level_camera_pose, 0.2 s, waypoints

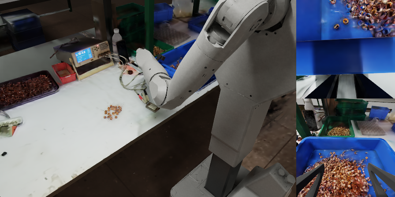R 316 683 1357, -60 39 70, 75 -4 66, 89. L 51 843 1297, 38 86 35, 65 3 -76, 28. Camera 858, 0 62 79, 100 0 0
R579671589440539570575496566089 L513711574538586535565503424028

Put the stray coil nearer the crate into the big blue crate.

R580672589 L513712575537586536565504424000
